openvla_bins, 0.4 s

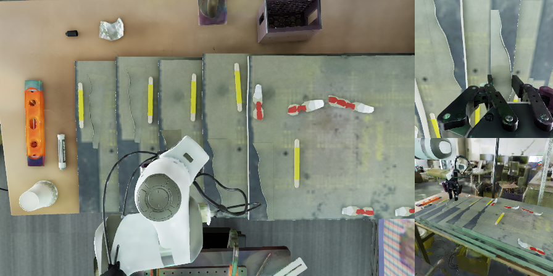R -82 62 901, -2 -8 100, -100 0 -2, 38. Camera 1046, 1 6 -100

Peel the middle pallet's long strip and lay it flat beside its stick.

129 82 127 128 128 134 1
